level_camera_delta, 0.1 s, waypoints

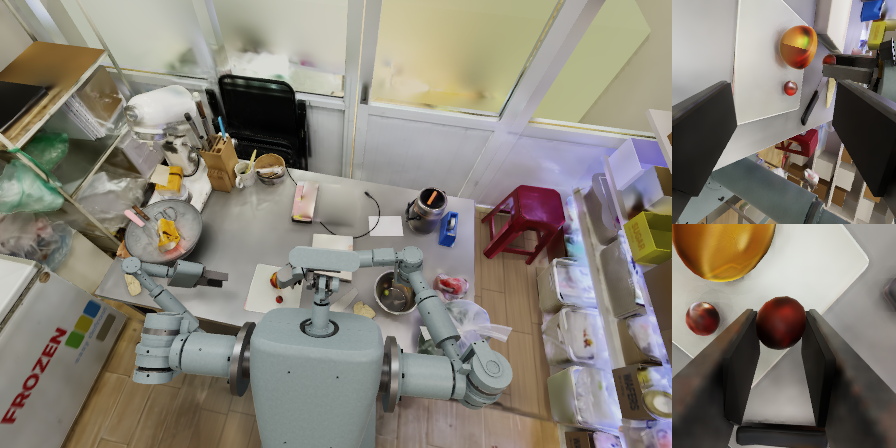R -141 1296 505, -15 99 4, 81 10 57, 26. L -411 1238 492, 84 54 7, 54 -84 6, 60. Camera 1371, 1 86 52, 100 -2 0

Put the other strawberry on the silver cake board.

R493547502500500497498 L500500499500500499500
